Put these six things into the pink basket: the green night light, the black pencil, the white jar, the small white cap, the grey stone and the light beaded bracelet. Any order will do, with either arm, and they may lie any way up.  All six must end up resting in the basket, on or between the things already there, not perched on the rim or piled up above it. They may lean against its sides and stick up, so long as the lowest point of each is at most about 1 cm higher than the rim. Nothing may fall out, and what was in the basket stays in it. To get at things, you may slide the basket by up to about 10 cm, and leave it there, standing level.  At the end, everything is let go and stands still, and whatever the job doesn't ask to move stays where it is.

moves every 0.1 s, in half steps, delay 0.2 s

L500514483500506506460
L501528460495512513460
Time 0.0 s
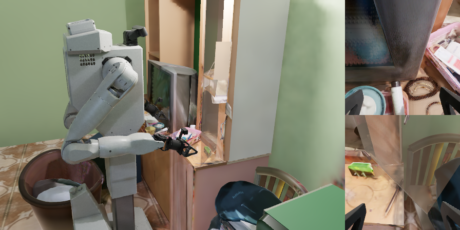C520 R530689637586538533536499407089e379664586 L484684753575558531538501407089e346670692

L499546448494514521460
L495556448494516526468
L496546462496512520483
L497544471499508519495
L497546471498508521500
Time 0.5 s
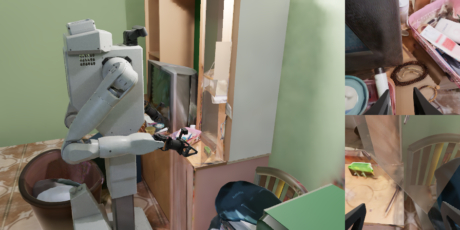C520 R530689637586538533536499407089e379664586 L484692744568569523529503404025e345670698

L494550467495510524500e485472774
L492540482497510525500e496472753
L491546486498508527500e514472740
L488554482499508530500e525472717
L486556486499508530500e533474688
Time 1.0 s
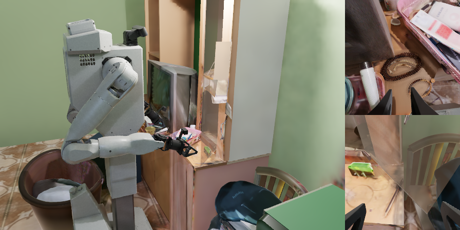C520 R530689637586538533536499407089e379664586 L485697740564574520526504403022e344670717

L487552495500506528500e534476656
L489546500501504524500e535482622
L493536501501504518500e532488586
L502522501502504512500
L504514500500500506500
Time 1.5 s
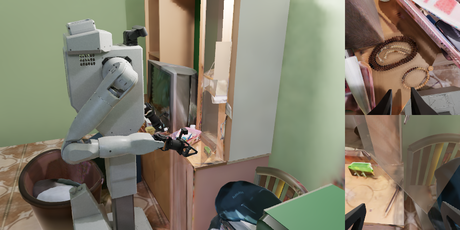C520 R530689637586538533536499407089e379664586 L483706737551584517521507403022e348667743

L503512488
L498508488e504498510
L497506490e501496509
L497504490
L499504493
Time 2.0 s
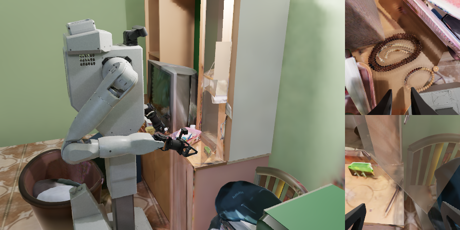C520 R530689637586538533536499407089e379664586 L484708738548586517521508403022e352666749

L499504493
L498504495
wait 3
L506516502
L511534504
L511540504e520496532
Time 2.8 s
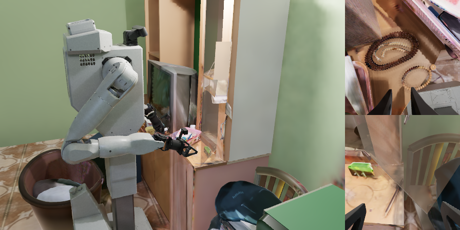C520 R530689637586538533536499407089e379664586 L484709737548586517521507402022e352666751

L515532506e522494537
L513520512
L509516510
L505512504
L504510501e512492524
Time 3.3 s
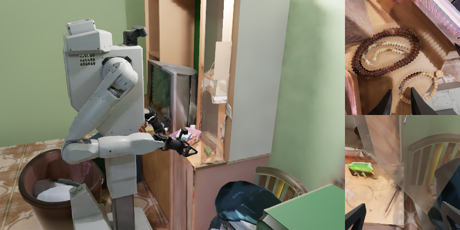C520 R530689637586538533536499407089e379664586 L486717738548586517521507402022e355665756

L503508499e512490529
L503504503
L501504509502500501495
L500504504502500501495
L500504504502500501490
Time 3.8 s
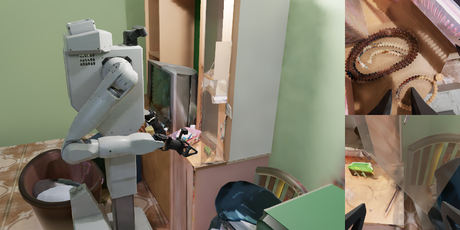C520 R530689637586538533536499407089e379664586 L487719737548586516520507402021e357664759

L500502504500500500491
L501502503499500502493
L500502500499500502495
L500502500500500500495
L500502500500500500495
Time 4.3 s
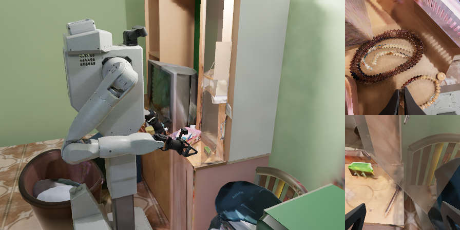C520 R530689637586538533536499407089e379664586 L487719738548586518521508403005e357664759

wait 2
L502468501500500500505
L503436503
L504446500
L505474493e503496510
L498500495e503496510
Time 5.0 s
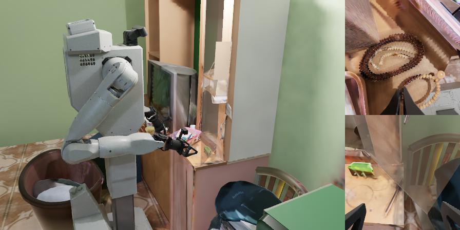C520 R530689637586538533536499407089e379664586 L488713739548586518521508403004e357664759

L498498495
L499496502
L501494503
hold
hold
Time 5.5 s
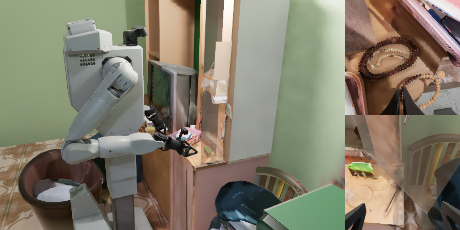C520 R530689637586538533536499407089e379664586 L487712737547587516520507402004e358664760

hold
hold
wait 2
L504466500500500494500
L506432500501500487500
L542416493501500481500
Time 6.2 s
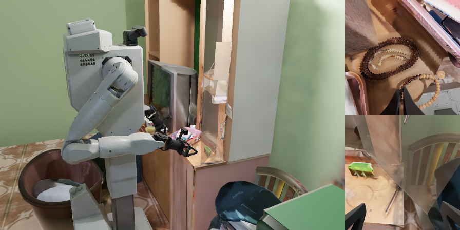C520 R530689637586538533536499407089e379664586 L488711738548586517520507402004e358664760

L569424484499498480500e552526495
L585450482497496486500e572540486
L586466485498498488500
L582480488499498491500
L553490491
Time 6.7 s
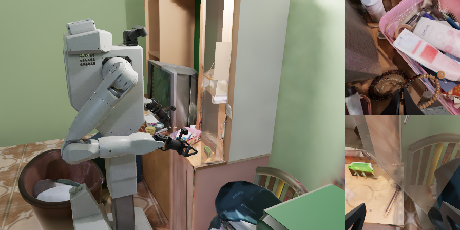C520 R530689637586538533536499407089e379664586 L500694736559579518523505403004e366668760

L553500491
L558508489497500501500
L562514490
L556504488e558510502
L537512493497500501500e542500515
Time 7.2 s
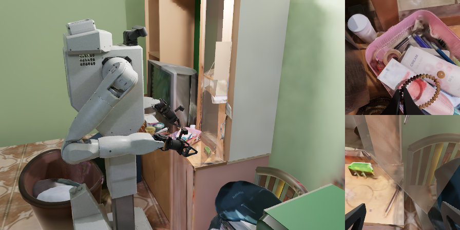C520 R530689637586538533536499407089e379664586 L514695734560578518524504403004e379674756

L523520501
L517520511501498503500
L512520503500500504500
L512516498e517494516
L512512498497500501500e518492520
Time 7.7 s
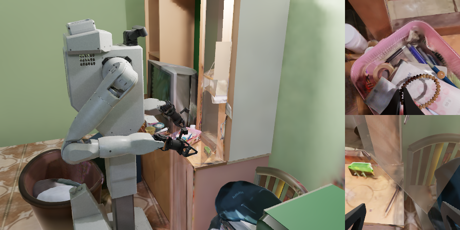C520 R530689637586538533536499407089e379664586 L521698733559579518524503403004e388675756

L511510500497500501500
L511512511501500503500
L509510504
L506504500e513494516
Le509494514
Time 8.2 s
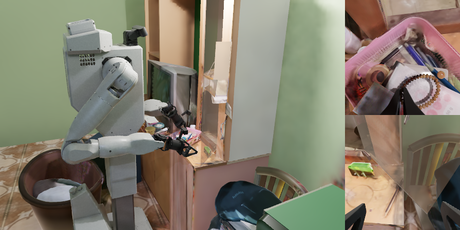C520 R530689637586538533536499407089e379664586 L523702733557580516524502403004e390674758

hold
L502500505
hold
hold
hold
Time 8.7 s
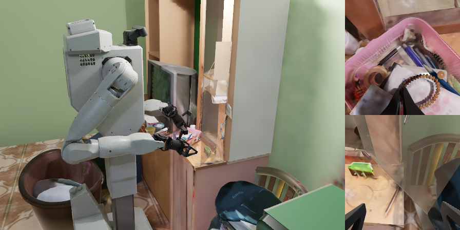C520 R530689637586538533536499407089e379664586 L524702732557581515523502403004e391674760

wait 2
R505502519499502502500 L500500500499500502514
R510502539498506506500 L500500500499500502512
R519504561499506508500 L500500500500500500508
R524504568498508510500e546538536 Le504488521
R522504552499506508500e544530513 Le507486525
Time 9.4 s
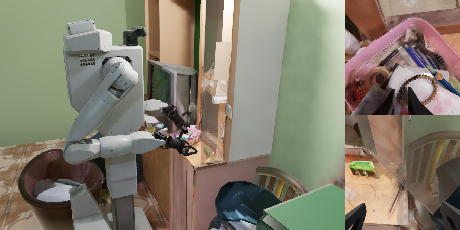C520 R530690641586541531534499406089e381666589 L524702732557581516523502403015e392673760

R524506553497502507500 L494484504501500498500
R527514552494502510500 L486474503502498494500
R522520563497502514500 L483472495500500494500
R529512568500502511500e558532538 L463476496501500492500e462482524
R531518562497504512500e565532532 L452470502503498488500e446474532
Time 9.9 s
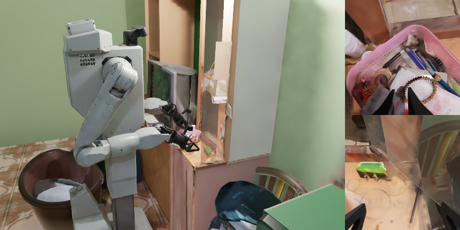C520 R535694656582551526531499405089e391673597 L523698733559579516524502403015e391672763

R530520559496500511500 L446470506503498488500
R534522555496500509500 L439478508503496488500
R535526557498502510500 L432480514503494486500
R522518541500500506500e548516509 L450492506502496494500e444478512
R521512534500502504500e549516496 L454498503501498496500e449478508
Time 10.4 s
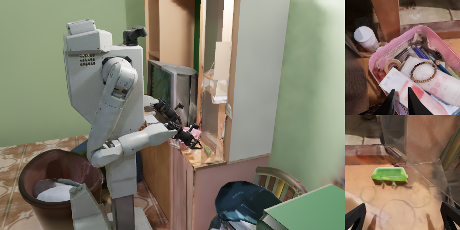C520 R541700670577560523529499404089e403680607 L513690735567571521527502404015e379667768

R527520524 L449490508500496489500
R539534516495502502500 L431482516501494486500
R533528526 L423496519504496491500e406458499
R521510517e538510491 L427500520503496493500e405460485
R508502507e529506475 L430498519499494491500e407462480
